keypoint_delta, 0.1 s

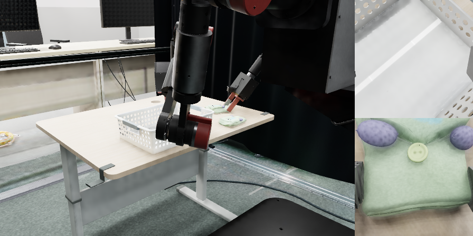R 224 401 1367, -57 82 -7, -12 0 99, 56. L 0 282 1051, -1 79 62, 100 0 2, 68. Camera 420, 0 32 95, 100 0 0

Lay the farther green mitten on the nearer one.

R502466492498501533504501451 L517501518530499483523498516
